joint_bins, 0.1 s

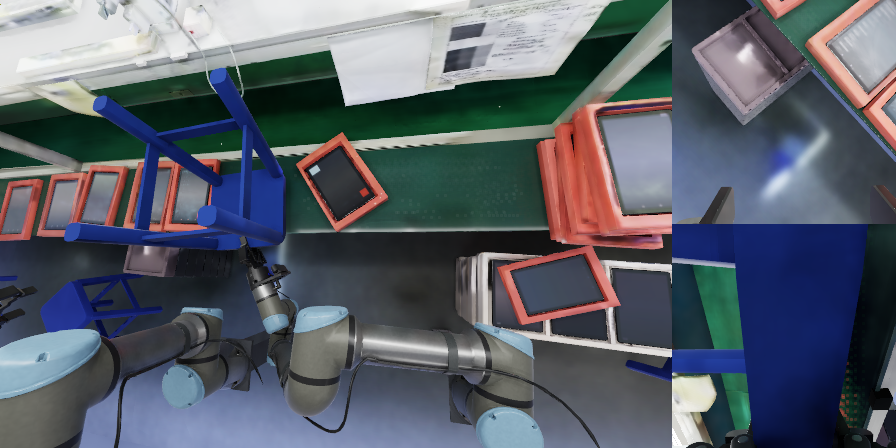R joints -5 -164 -70 56 32 89, 426 339 63, 90 43 0, -1 0 -100, 42. L joints 0 -80 -100 -86 72 41, 216 837 336, 34 7 -94, 71 -67 20, 88. Camera 312 -187 900, 19 23 -95, 3 -97 -23

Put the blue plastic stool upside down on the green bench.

128 125 130 130 128 126 5 128 128 128 128 128 128 255
